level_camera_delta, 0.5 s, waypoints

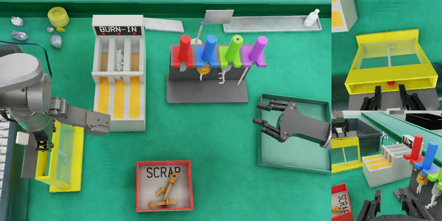R 224 586 233, -92 12 37, 36 -9 93, 30. L -249 630 188, -16 99 2, 1 2 -100, 30. Camera 838, 2 93 38, 100 -2 0

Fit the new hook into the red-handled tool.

R500500500500500500501 L489499498498495499499
